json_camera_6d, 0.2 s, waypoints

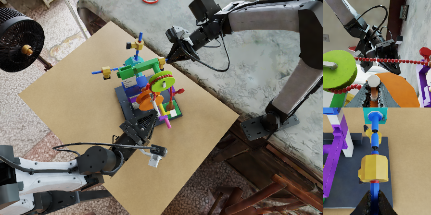R 26 -163 689, -79 49 37, -37 -86 36, 8. L -21 19 559, 65 -73 20, 10 34 93, 10. Camera 709, -2 -37 -93
{"right": {"position": [0.026, -0.163, 0.689], "rotation": [-0.494, -0.151, -0.856, -0.368, -0.856, 0.364], "gripper": 0.008}, "left": {"position": [-0.021, 0.019, 0.559], "rotation": [0.751, 0.589, -0.298, 0.103, 0.341, 0.934], "gripper": 0.010}}

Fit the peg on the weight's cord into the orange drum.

{"right": {"position": [0.026, -0.163, 0.689], "rotation": [-0.495, -0.151, -0.856, -0.368, -0.856, 0.364], "gripper": 0.005}, "left": {"position": [-0.038, -0.002, 0.567], "rotation": [0.806, 0.520, -0.284, 0.101, 0.351, 0.931], "gripper": 0.000}}
